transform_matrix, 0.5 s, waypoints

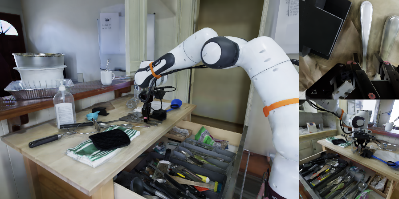R 701 -122 16, -1 0 -100, -47 88 1, 33. Camera 26 629 430, 63 -73 -28, -75 -66 1
matrix: -0.883 -0.469 -0.007 0.701 -0.470 0.883 0.003 -0.122 0.005 0.005 -1.000 0.016; gripper: 0.033

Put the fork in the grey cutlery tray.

matrix: -0.883 -0.470 -0.001 0.704 -0.470 0.883 0.006 -0.122 -0.002 0.006 -1.000 0.013; gripper: 0.000
